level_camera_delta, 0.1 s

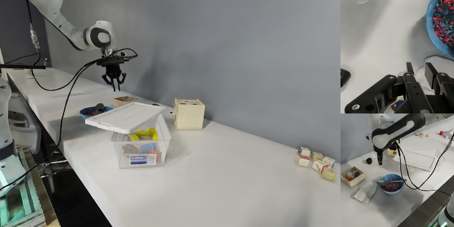R -300 189 963, 12 99 7, -97 14 -19, 24. Camera 367, 2 32 95, 100 -6 0

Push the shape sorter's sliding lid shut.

R611492561511504499501
